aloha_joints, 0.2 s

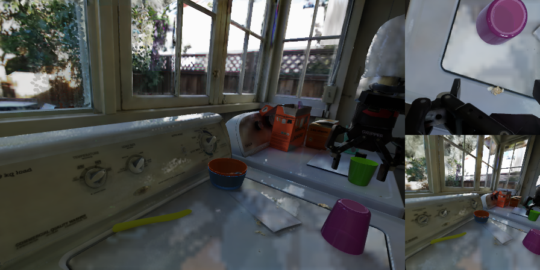R joints 6 -1 7 -138 17 136 57, 468 146 123, -4 20 -98, 84 54 7, 84. Camera 346 690 306, 77 -58 -26, -58 -81 7
[0.101, -0.021, 0.127, -2.404, 0.296, 2.378, 1.001, 1.00]

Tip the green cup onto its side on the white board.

[0.057, -0.004, 0.074, -2.384, 0.363, 2.325, 0.900, 1.00]
